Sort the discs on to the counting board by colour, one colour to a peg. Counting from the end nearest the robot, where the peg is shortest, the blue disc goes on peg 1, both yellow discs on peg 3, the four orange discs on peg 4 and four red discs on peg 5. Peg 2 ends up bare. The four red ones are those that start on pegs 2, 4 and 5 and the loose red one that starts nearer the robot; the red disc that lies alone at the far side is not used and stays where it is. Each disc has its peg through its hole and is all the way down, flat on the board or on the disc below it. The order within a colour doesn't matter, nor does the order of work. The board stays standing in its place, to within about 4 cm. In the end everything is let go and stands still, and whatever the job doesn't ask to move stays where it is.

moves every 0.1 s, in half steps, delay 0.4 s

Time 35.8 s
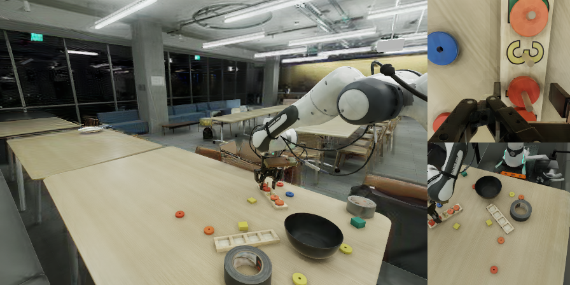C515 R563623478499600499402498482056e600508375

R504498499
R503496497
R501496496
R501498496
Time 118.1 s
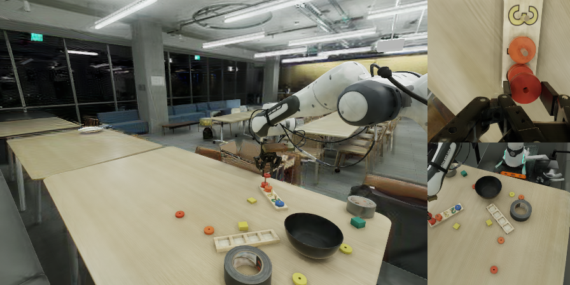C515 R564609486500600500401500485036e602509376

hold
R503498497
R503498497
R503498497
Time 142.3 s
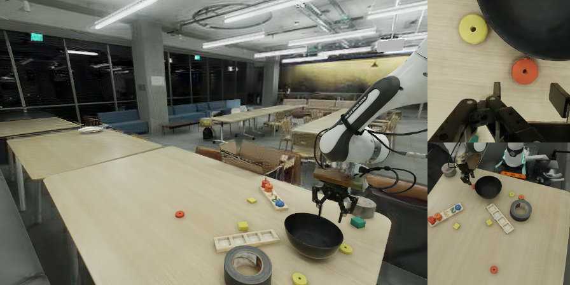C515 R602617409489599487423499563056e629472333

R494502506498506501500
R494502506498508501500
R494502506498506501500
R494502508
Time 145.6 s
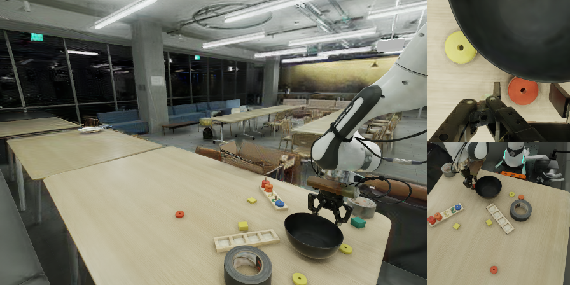C515 R597624407487598484427501568056e624474338

R506512504506496498500
R505512503506496498500
R505510503
R503506501
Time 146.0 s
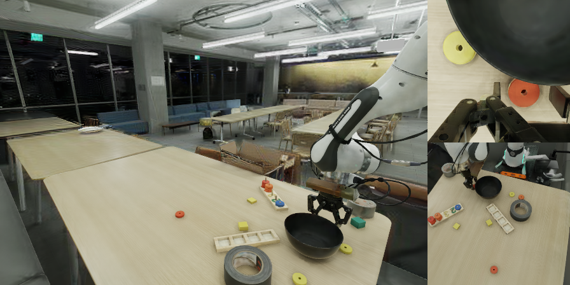C515 R597625407488598485427501568056e623474339

hold
hold
hold
hold
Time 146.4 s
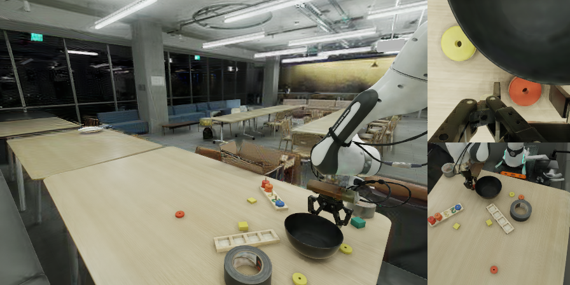C515 R598626408489598487426500567056e623475340

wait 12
R500498500501500502464
R500498500500500500464
R500498500500500500467
R500498500500500500476
R502500499500500500484
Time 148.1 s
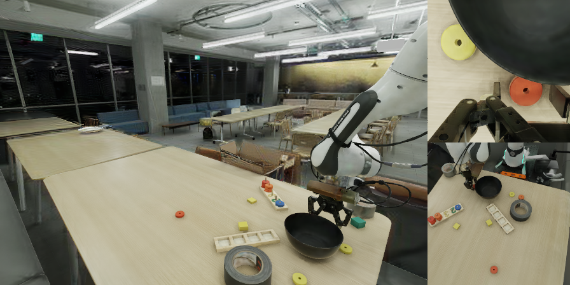C515 R598627408489599487426500567055e622475340

R501500497498500501484
R501500497498500501484
hold
hold
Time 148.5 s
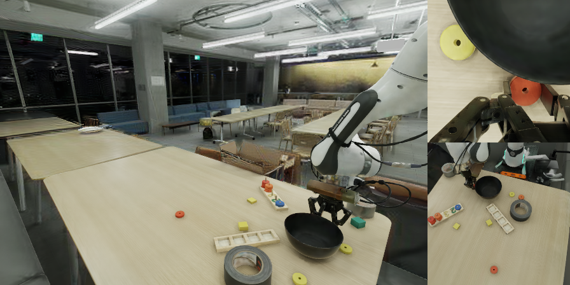C515 R598626408488599488426500567036e623475339

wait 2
R504486501
R508472504
R516440512
R525410517
R532392521
R533384519
R522402529501498496490
R510422539501492496490
R484450574500478494490
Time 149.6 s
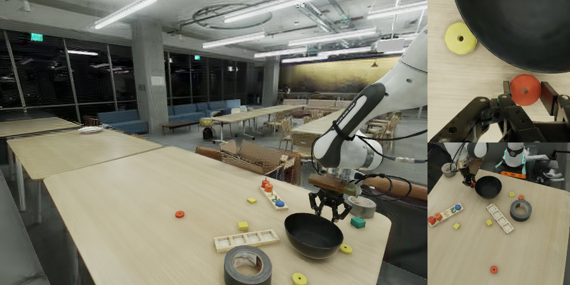C515 R599620410487598487425499566036e626473336

R465472606499468492490
R446494637499458490490
R429512657497452490490
R418524668495448491490
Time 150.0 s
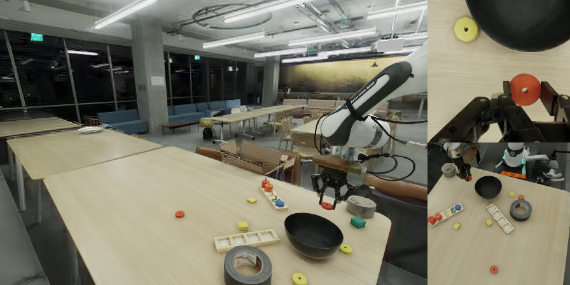C515 R600605414485598487423497564036e633471329

R413532673495448491490
R412532676495448491490
R412530678496448493490
R416528676496448493490
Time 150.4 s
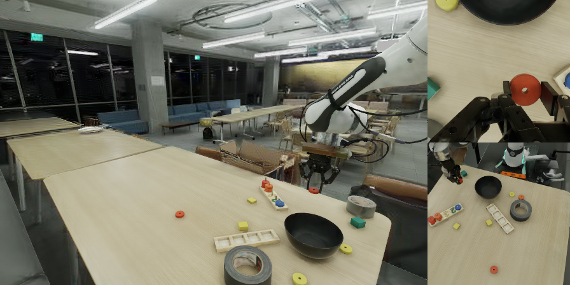C515 R593599431488598487412496547036e626474338

R419526678496450495490
R426530663496454495490
R434534647496460495490
R447540622496468495490
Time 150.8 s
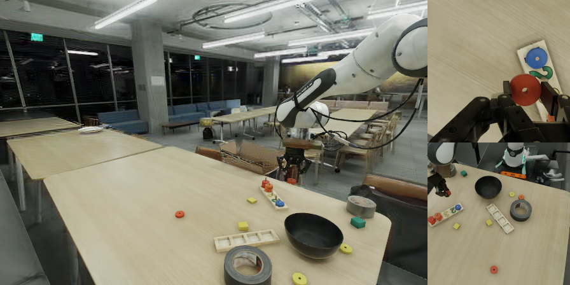C515 R580599453494599485402498522036e612485356

R457544602499474496490
R472548576499480496490
R483548558501484496490
R491544539501490496490
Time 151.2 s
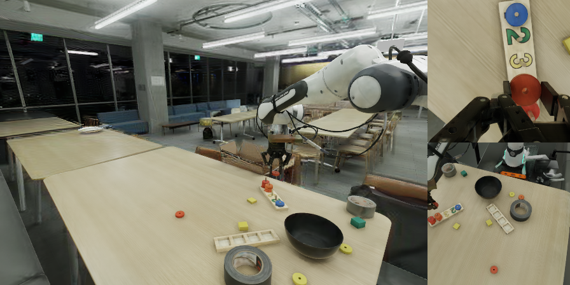C515 R569600473498599483400498499036e604502372

R496538527501494496490
R499528517
R502518512
R502514508
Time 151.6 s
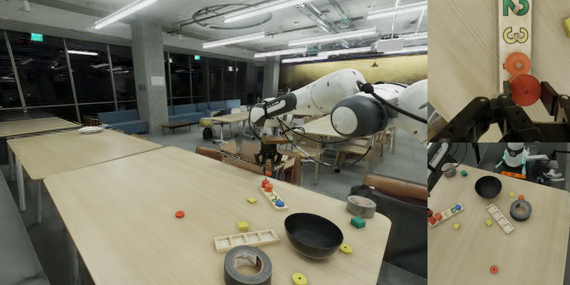C515 R564605483500598482401498488036e602517381

R504512507
R506512504
R506510504
R505506503
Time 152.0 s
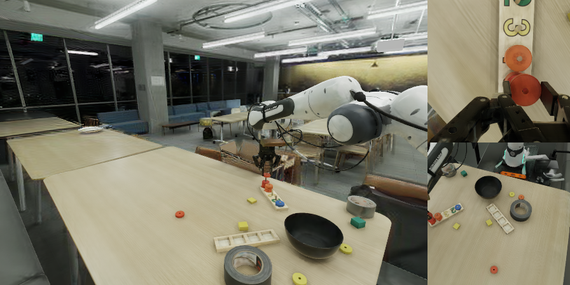C515 R563608485500598483401498486036e601522383

hold
hold
hold
hold
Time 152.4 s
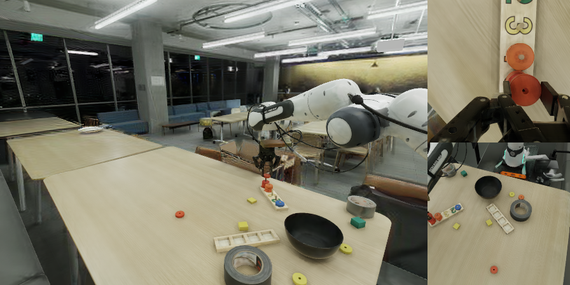C515 R564610485501598482401499486036e601523384

hold
hold
R499504498
R500510500
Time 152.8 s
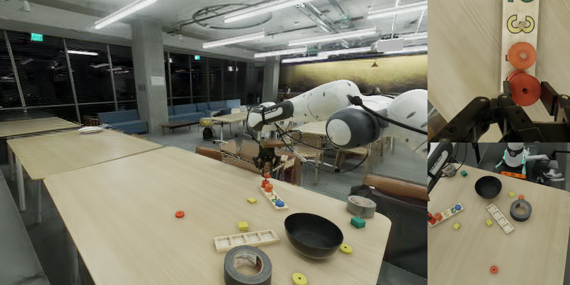C515 R564610486502598483401500485036e601524384

R501514502
R501518502
R501518504
R500518506503500501490
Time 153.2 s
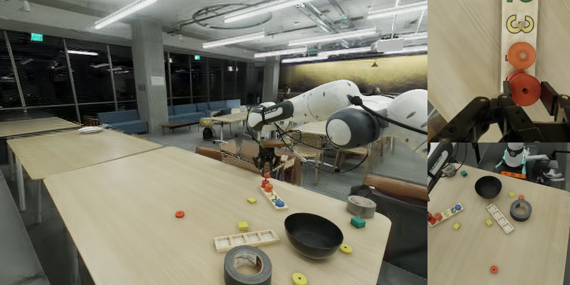C515 R564610486502598483401500486036e601524384

R500518506
R499520509
R499522511504500501490
R498522513507500502490
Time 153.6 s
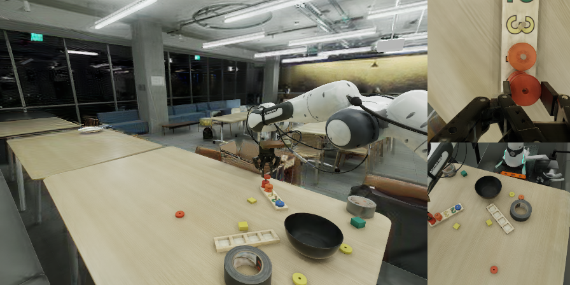C515 R564611486502598482401500486036e601524385

R497524516507500502490
R497524518507502502490
R496524520509502501490
R497526522509500503490
R495526523509500503490
R497526522509500501490
R497526511
R497522505503500501490
R497522499
R498522494500500500490
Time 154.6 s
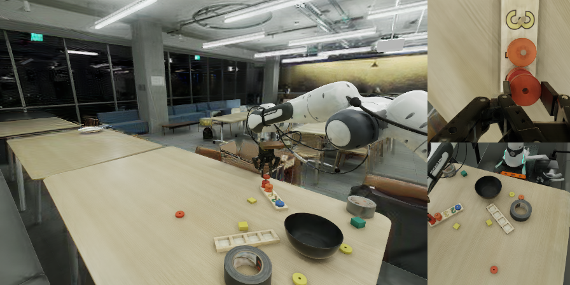C515 R564612487502599484401500487036e601525385

R499518496
R499514498
R500510500
R498508501
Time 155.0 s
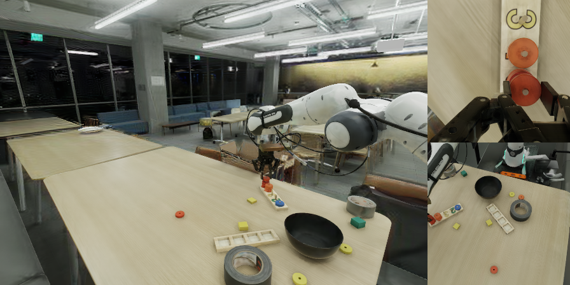C515 R564614487502599484401500487036e601526385

R498508501
R498508501
R498506501
R498504501
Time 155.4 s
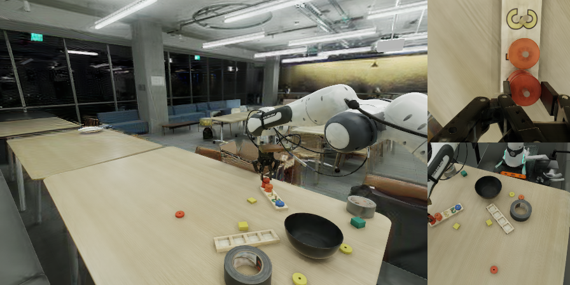C515 R564615486502599483401500487036e601526385

hold
hold
hold
hold
hold
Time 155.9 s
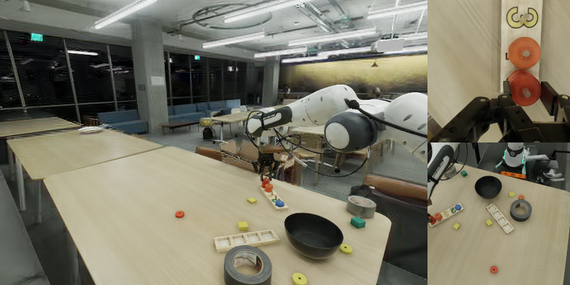C515 R564616487502599484401500487036e601526385

hold
hold
hold
hold
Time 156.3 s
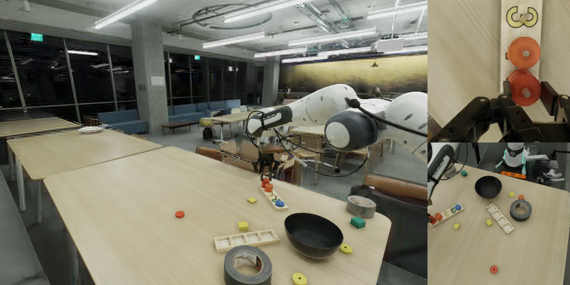C515 R564616487502599484401500487036e601526385

R500500500498500501540
R502500499498500501540
R502484499498500501540
R501466502500500500534
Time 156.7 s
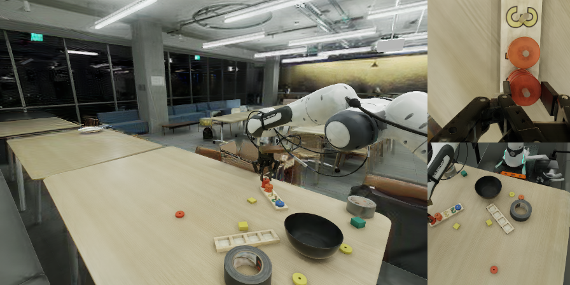C515 R563616487502599485401500487036e601526385

R502442499500498500525
R501422496500496500516
R500420460498486501508
R501428424498478501500
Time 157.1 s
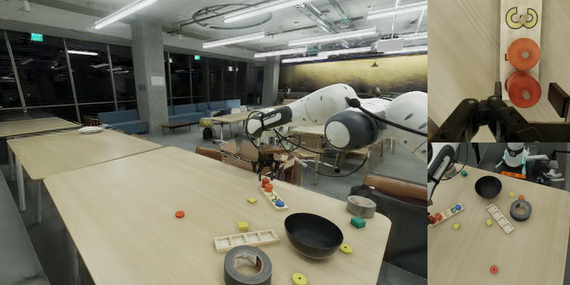C515 R563616486502599484401500487058e600525385

R498448370498464501500
R495464334501456502500
R495476302501450502500
R505496267496448501500
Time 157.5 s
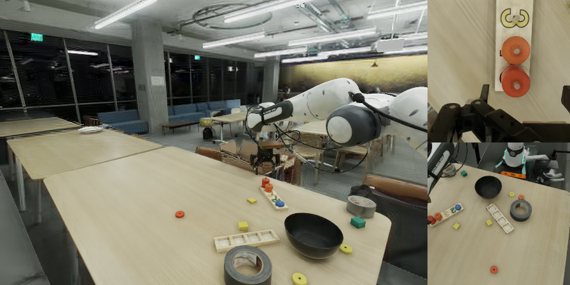C515 R561609486501599486401499485079e600520382

R521528241491446499500
R537556225488446495500
R545570223488446495500
R543566232490446495500
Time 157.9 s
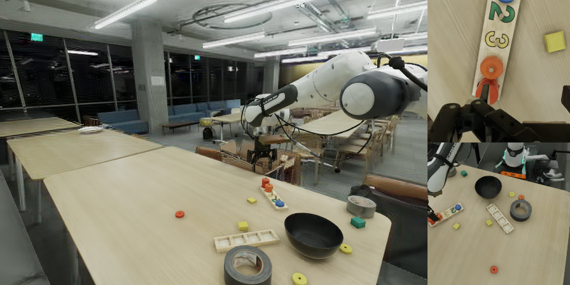C515 R554598473501600493406498466079e600502370

R532542254496446499500
R513506286503444503500
R499480307507444508500
R491470318509446510500
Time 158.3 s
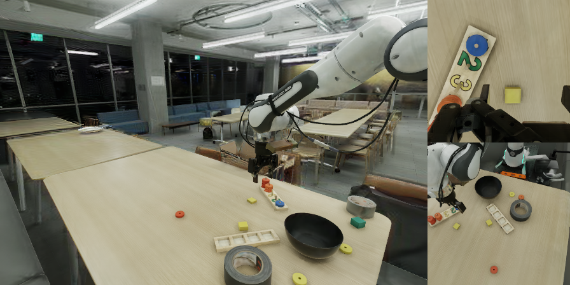C515 R551600440503600492418498443079e606485352

R490470325509446510500
R488472327509446510500
R486476332509446510500
R484476335511446509500
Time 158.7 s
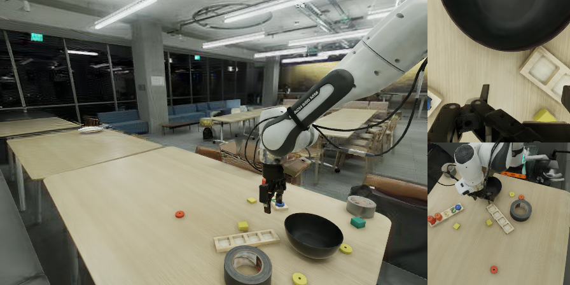C515 R551607405505599490435496424079e614476337

R482494342509448510500
R479510349509448510500
R481544384507452510500
R481570416505456509500
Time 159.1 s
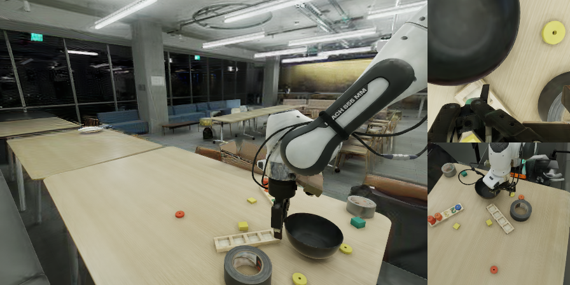C515 R549606376505600493457496410079e623471323

R482578457502466508500
R479580486502472506500
R475566506499480504500
R471556514501486502500
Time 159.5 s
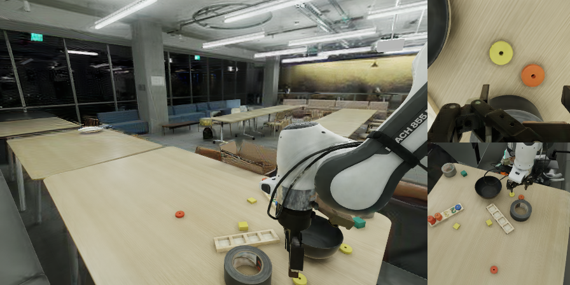C515 R548611352503600499481499402079e628470315

R469540516501492502500
R470530518501494502500
R469516521
R469506522
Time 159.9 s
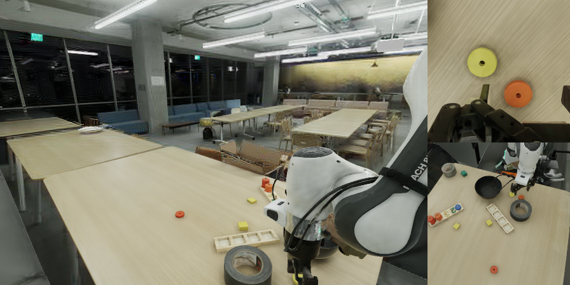C515 R549622347501600500493500400079e622471318

R468500525
R468496525
R468494525
R468494525
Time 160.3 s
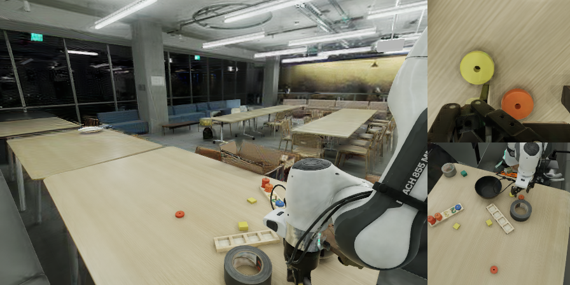C515 R549627346501600499495499400079e616472321

R473496521
R482500514
R492502507
hold
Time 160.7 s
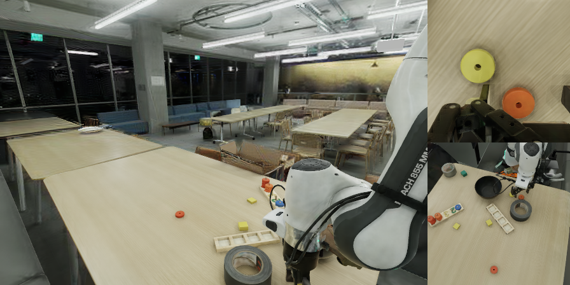C515 R548627346500600500495500400079e616472322

hold
R503498497
R503496497
R503496497
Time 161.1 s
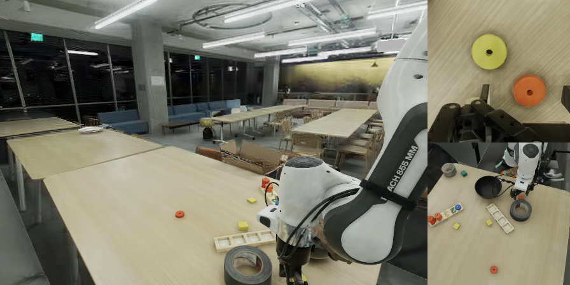C515 R545627349500600500495500400079e614473323

R504496499
R504496499
R504496501
R504496499
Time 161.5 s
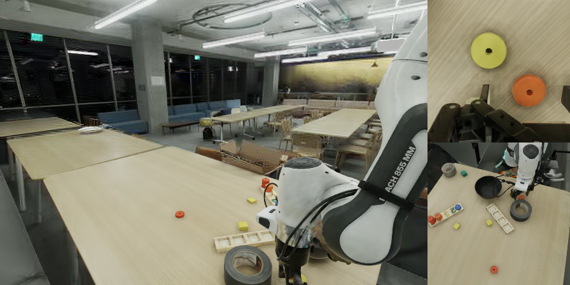C515 R545627349500600500496500400079e613473324

R504496499
R504496499
R504496499
R504498499
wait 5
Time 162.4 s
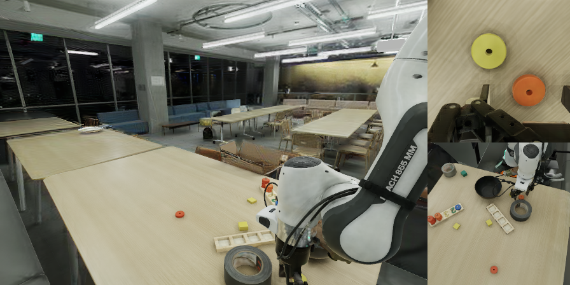C515 R545627349500600500496500400079e614473323

hold
hold
hold
hold
R498500501500500500460
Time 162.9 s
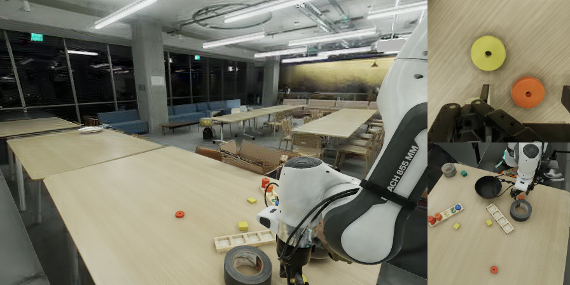C515 R545627349500600500496500400079e614473323

R498500501500500500460
R498500501500500500460
R498500501500500500460
R498500501500500500462
R498500501500500500471
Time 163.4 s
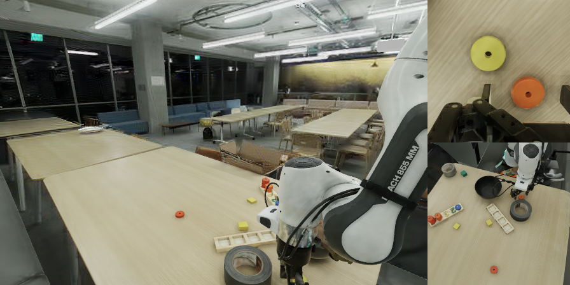C515 R546627349500600500496500400072e614473323

R498500501500500500481
R498500501500500500484
R498500501500500500484
R498500501500500500484
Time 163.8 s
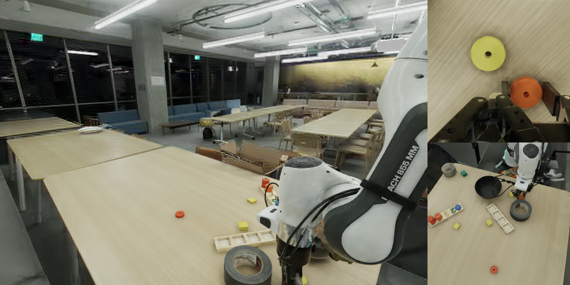C515 R546627349500600500496500400038e614473323

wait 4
R498486501
R498472501
R499434504500508500490
R502400508500516500490
R507380535498528501490
R514374563499538503490
R524402606499548503490
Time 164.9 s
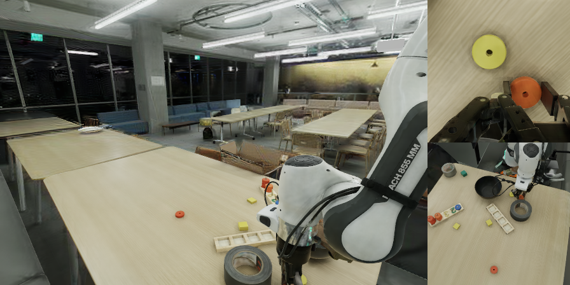C515 R545625349500600500496500400036e616472322

R530434638498554501490
R532470656497556499490
R531494667497556497490
R526508672496556495490
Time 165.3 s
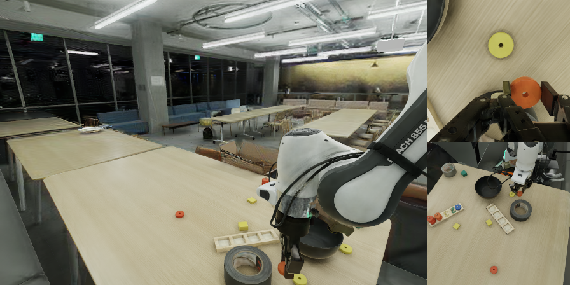C515 R545610355500600501485501401036e627470316

R523516675496556493490
R520518679496556493490
R518520679498554492490
R519520681498554492490
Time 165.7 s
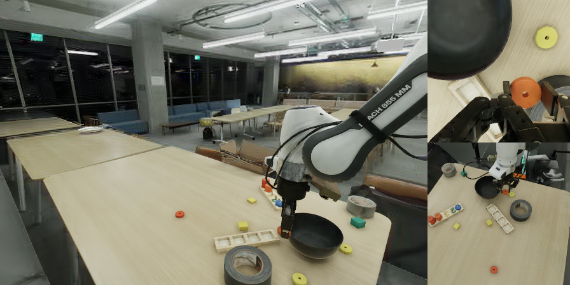C515 R551602378497600501459500409036e630470317

R519520681498554492490
R519520683496556493490
R517520684496556495490
R515520684494556496490
